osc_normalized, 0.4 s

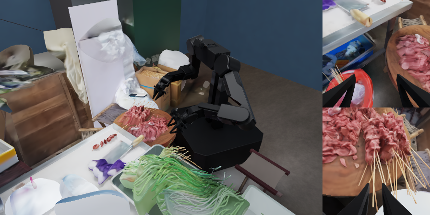R 330 -216 105, 68 32 -66, 60 -76 25, 20. L 394 265 188, 81 -14 -58, -18 -98 -2, 67. Camera 843 1303 1116, -29 -77 -56, -94 35 0

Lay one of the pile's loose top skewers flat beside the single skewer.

[0.000, 0.000, 0.000, 0.000, 0.000, 0.000, 0.60, -0.002, -0.002, -0.003, 0.000, 0.000, 0.000, -0.36]
